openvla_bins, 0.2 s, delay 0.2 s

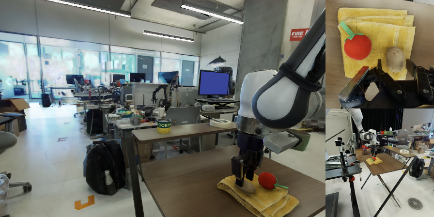R 267 233 516, -3 98 19, -83 8 -55, 57. Camera 367, 4 -98 -18

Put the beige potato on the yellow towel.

130 112 123 128 128 128 255
